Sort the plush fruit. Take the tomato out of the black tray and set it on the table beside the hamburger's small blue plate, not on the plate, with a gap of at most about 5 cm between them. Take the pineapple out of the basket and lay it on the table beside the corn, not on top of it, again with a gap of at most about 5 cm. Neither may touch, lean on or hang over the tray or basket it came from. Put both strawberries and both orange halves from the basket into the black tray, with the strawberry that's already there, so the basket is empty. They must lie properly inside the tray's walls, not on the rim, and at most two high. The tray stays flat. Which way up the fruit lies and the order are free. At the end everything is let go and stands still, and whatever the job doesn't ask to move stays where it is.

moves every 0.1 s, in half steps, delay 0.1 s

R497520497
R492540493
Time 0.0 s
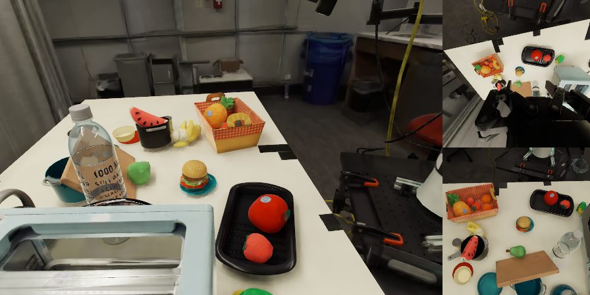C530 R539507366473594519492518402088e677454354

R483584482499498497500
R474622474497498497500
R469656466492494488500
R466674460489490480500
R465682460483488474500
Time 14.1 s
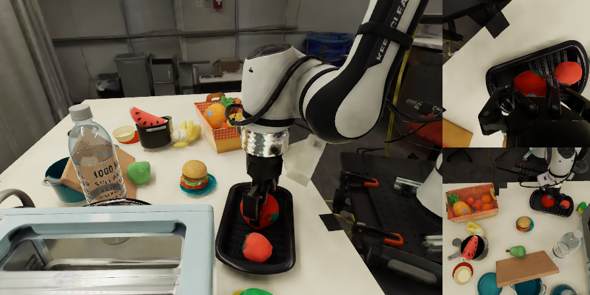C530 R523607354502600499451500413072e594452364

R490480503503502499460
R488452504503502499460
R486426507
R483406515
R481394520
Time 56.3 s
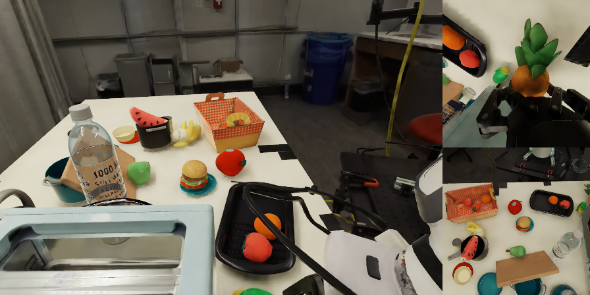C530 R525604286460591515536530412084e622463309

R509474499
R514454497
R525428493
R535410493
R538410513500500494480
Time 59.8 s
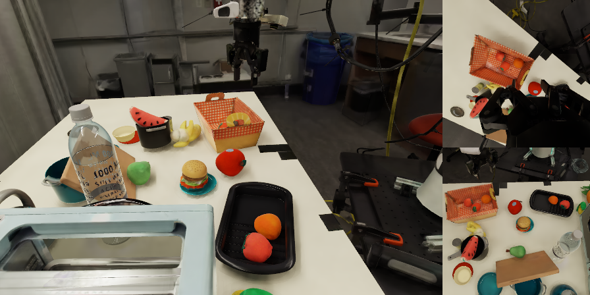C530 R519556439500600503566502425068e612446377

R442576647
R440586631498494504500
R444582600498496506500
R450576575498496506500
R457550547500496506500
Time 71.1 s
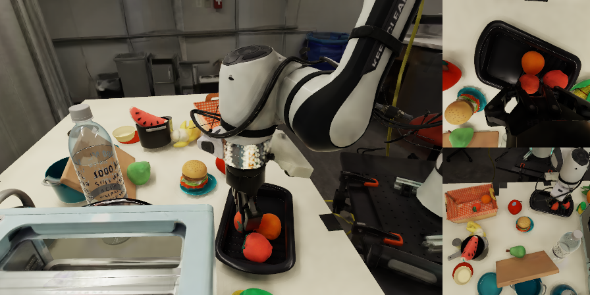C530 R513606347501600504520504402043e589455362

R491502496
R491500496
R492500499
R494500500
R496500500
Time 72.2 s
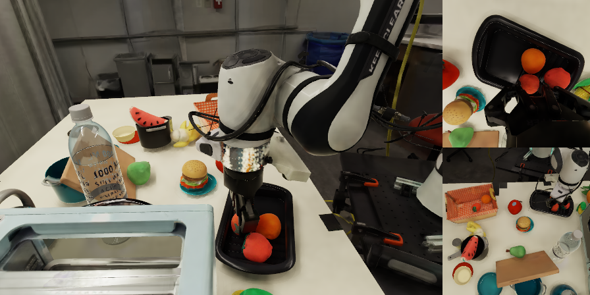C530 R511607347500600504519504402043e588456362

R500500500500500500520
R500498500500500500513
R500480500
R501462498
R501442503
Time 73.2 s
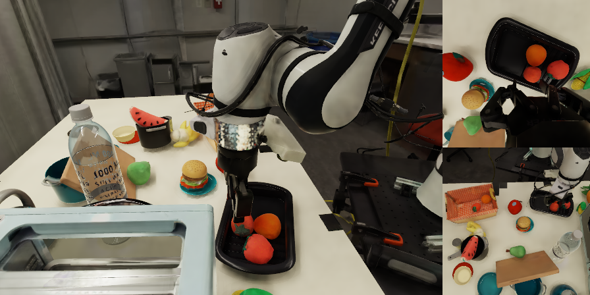C530 R508597352498600505517505402063e594452363

R513420663496512494500
R510420666493514495500
R507418658493514495500
R503418652493516497500
R500416649491516496500
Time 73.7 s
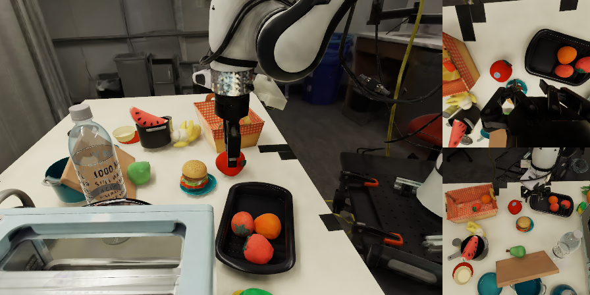C530 R506584384498600505506506400063e601449369

R497416646491518496500
R493416644491516496500
R489418643490516498500
R488436646488514497500
R486454650488512497500
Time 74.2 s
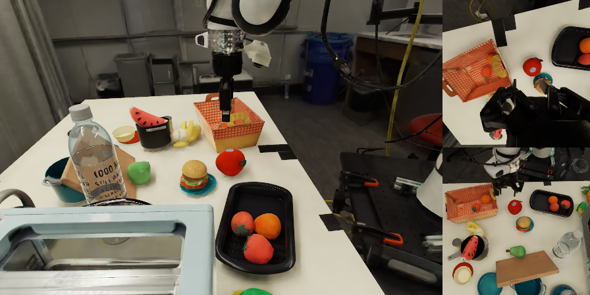C530 R504570415499600505492505400063e603449375

R487496653488508497500
R489532653488504497500
R490562641488500497500
R493578629488498497500
R491576602490496498500
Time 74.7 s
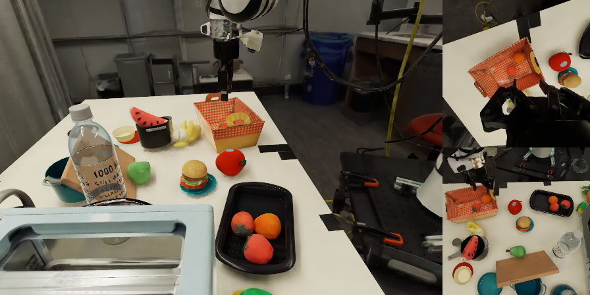C530 R505569446500600505485505401063e597454384

R488568582489494500500
R483552552490494503500
R483538532491494505500
R483520515493496506500
R486508503493496506500
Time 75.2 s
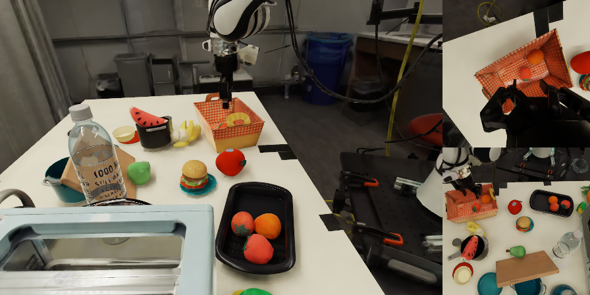C530 R505581460503600503485504401063e589462393

R488500497493496506500
R490496494491496505500
R492496493491496505500
R492498493491496505500
R496500494494496504500
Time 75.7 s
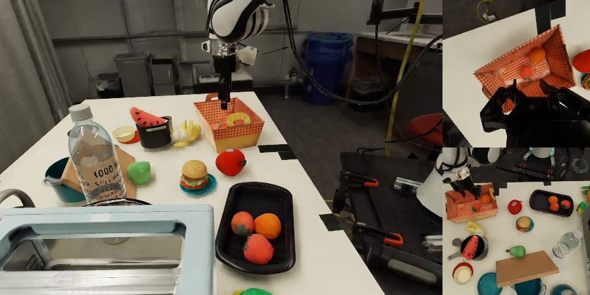C530 R504582461501600503485503401063e588463393

R500500496495496502500
R500500496
R500500496
R500500496
hold
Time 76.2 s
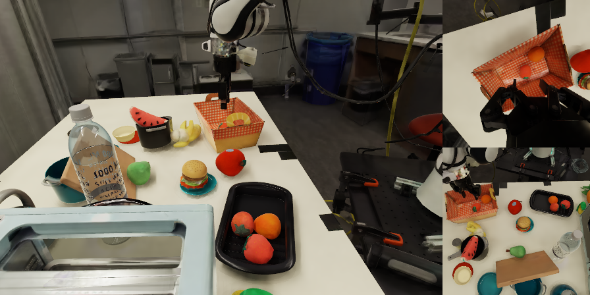C530 R503582460500600500487500401063e588463394

hold
hold
hold
hold
R503520499501502498500
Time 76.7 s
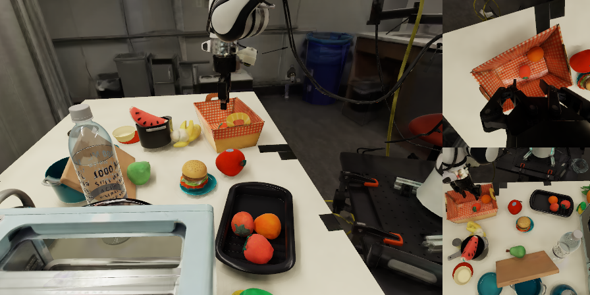C530 R503582460500600500487500401063e588464394

R503540497501504498500
R503566497
R502582496
R498586499503506503500
R496584500503506503500
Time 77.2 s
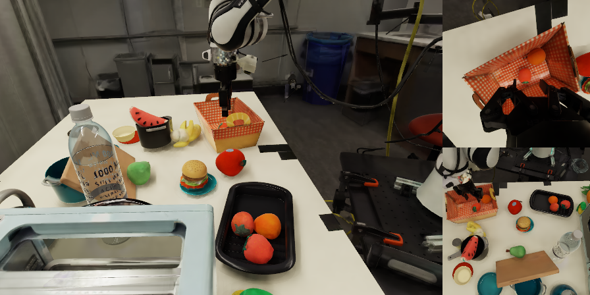C530 R504588459502600499487499401063e586466395

R496574500505504504500
R495562502505504504500
R493550501505504504500
R493540501505504504500
R493530501504504506500
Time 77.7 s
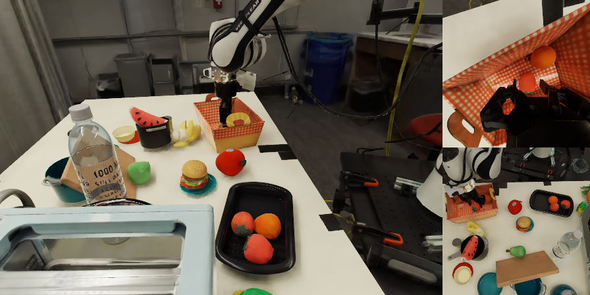C530 R505603459502600499487499401063e581472398

R492524503504504506500
R492514503504504506500
R494508504503504503500
R495502502503504503460
R492498503503504503460
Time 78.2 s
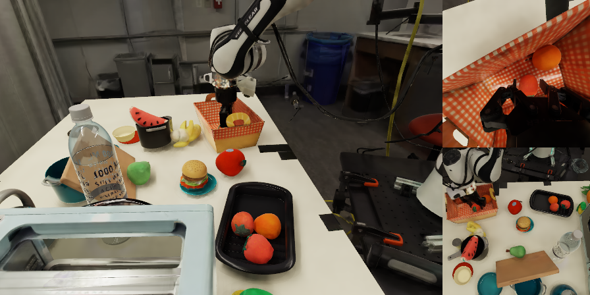C530 R505606459502600499486499401063e580474399

R493498501503504503460
R493496501503504503460
R495498502503504503461
R496498500503504503464
R496498500503504503464
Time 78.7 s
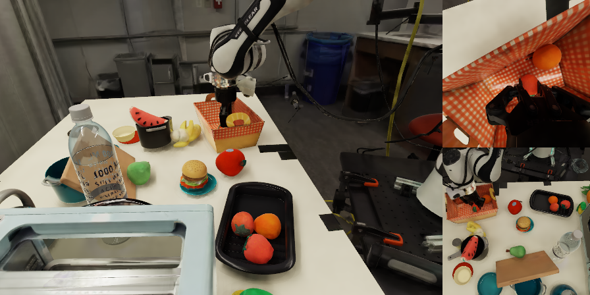C530 R504606459502600499486499401037e580474399

R496498500503504503464
R496498500
hold
hold
R503500497
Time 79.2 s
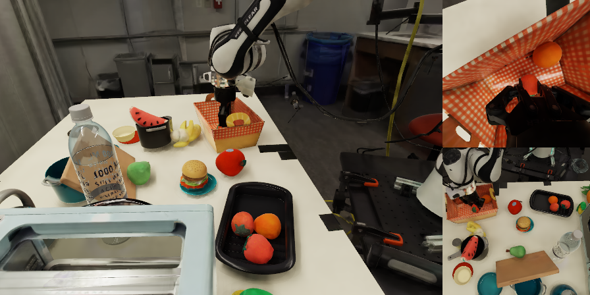C530 R503606459500600500485500401037e580474399

R505502498
R505500498
R505498498
R505498498
R504496500
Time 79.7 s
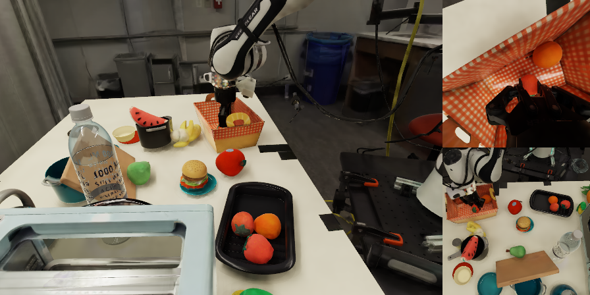C530 R503606459500600500484500401037e581473399

R503496499
R503482499
R503470499
R503444497
R507424494
R510396487
R513376479
R517376470
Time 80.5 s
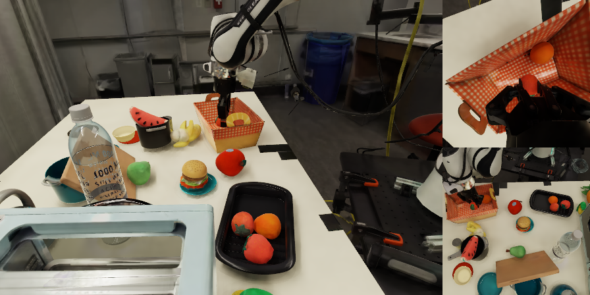C530 R502596459498600501484500401036e584469397

R520382463
R520412463500498494490
R521438465500498494490
R518468477500498494490
R514486486500498494490
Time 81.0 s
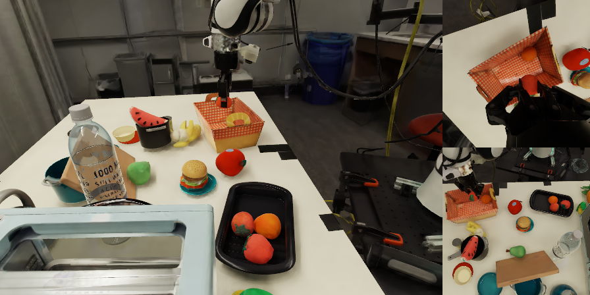C530 R503578455497600500484500401036e591460391

R513496495501500492490
R510500497501500492490
R507498499500500494490
R503496499
R501496503
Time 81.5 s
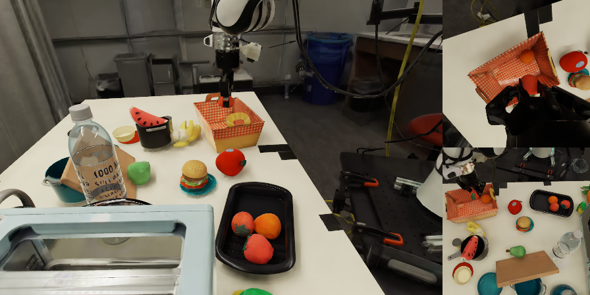C530 R505577453499600500484500401036e592459390

R498496504
R498496506
R498496506
R498498504
hold
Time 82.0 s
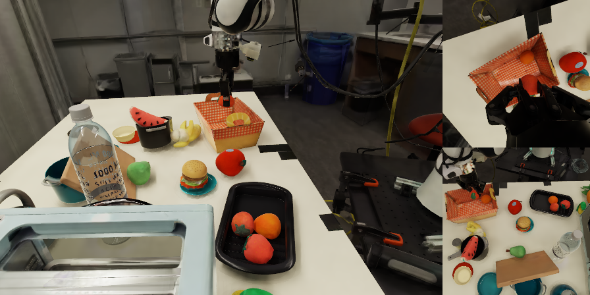C530 R505576453500600500484500401036e592458390

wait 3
R500488485
R501476470500498500490
R504452432500494500490
R509430398500492500490
R520436357500486500490
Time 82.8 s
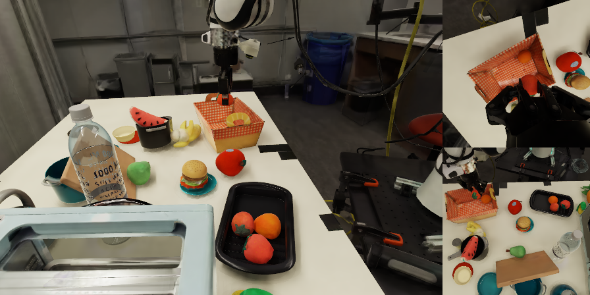C530 R504573449501600500486500401036e594457387

R531448329500482500490
R540480313500478500490
R547508312500474500490
R548534319499472502490
R544550328500472504490
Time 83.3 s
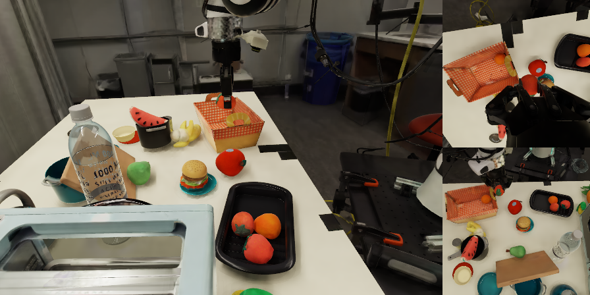C530 R505566422503600499497499400036e602449377

R541564335500472504490
R537570340500472504490
R532576347500474506490
R529578354500476506490
R525578370501480507490
